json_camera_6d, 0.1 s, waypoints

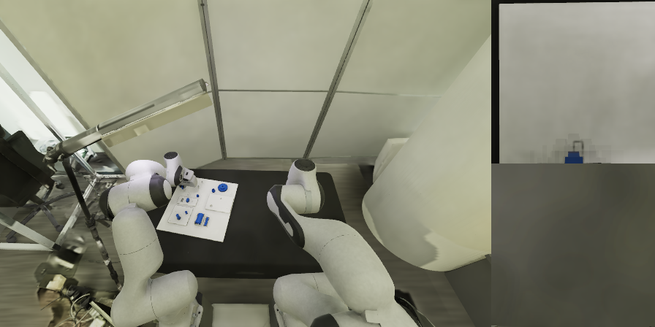R 198 186 910, 0 65 76, 100 -4 3, 78. L -391 140 1293, -1 65 76, 98 15 -12, 9. Camera 1116, 0 -66 -75
{"right": {"position": [0.198, 0.186, 0.910], "rotation": [-0.046, -0.761, 0.647, 0.999, -0.037, 0.027], "gripper": 0.078}, "left": {"position": [-0.391, 0.140, 1.293], "rotation": [0.191, -0.744, 0.640, 0.981, 0.153, -0.115], "gripper": 0.009}}

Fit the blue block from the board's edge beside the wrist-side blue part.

{"right": {"position": [0.198, 0.186, 0.910], "rotation": [-0.046, -0.761, 0.647, 0.999, -0.037, 0.027], "gripper": 0.078}, "left": {"position": [-0.385, 0.173, 1.237], "rotation": [0.188, -0.694, 0.695, 0.979, 0.191, -0.074], "gripper": 0.000}}
